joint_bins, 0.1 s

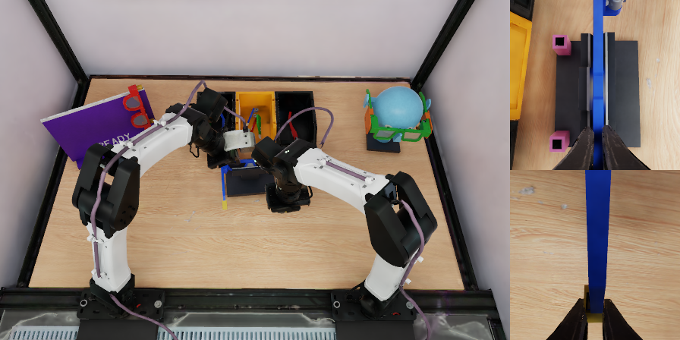R joints 43 101 72 -62 -1 36, 227 -92 84, -1 0 -100, 12 -99 0, 11. L joints -27 113 87 -46 26 52, 357 35 109, 6 -51 -86, -99 -11 0, 7. Camera -164 -6 964, 50 -1 -87, 0 -100 1

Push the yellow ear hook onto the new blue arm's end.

128 128 128 128 128 128 0 128 128 128 128 129 128 4
